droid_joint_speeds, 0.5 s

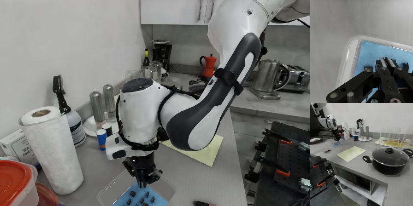R joints 21 46 22 -102 -28 142 -44, 476 435 42, 0 0 -100, -97 -23 0, 6. Camera 259 645 495, 56 -69 -47, -77 -63 1

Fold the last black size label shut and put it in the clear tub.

[0.00, 0.00, 0.00, 0.00, 0.00, 0.00, 0.00, 1.00]
